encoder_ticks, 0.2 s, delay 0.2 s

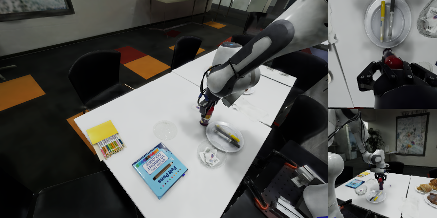R joints 24 25 -20 -132 18 154 -19, 512 21 78, -3 -1 -100, -14 99 -1, 53. Camera 248 528 607, 54 -46 -71, -58 -81 8
2325,2335,1822,548,2255,3795,1832,53

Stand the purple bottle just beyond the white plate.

2306,2344,1839,556,2273,3817,1813,14
